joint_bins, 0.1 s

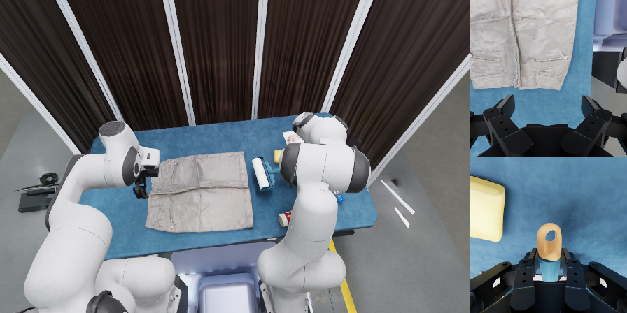R joints -5 21 -17 -123 37 121 -10, 497 -347 93, -7 48 -87, -99 -15 0, 30. L joints 1 -42 0 -155 -1 113 45, 325 252 295, 0 -1 -100, -100 -3 0, 85. Camera -164 -46 1181, 56 -3 -83, -6 -100 0

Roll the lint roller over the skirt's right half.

128 129 127 129 128 127 128 1 128 128 128 128 128 128 128 255
